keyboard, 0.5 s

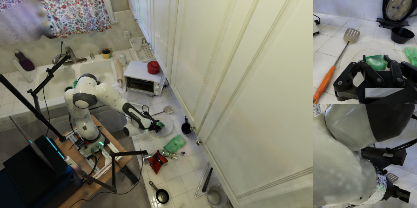R 33 1232 700, 70 52 49, 58 -1 -81, 56. Camera 1290, 0 81 59, 100 0 0

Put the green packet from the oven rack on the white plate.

> f12 w1 x40
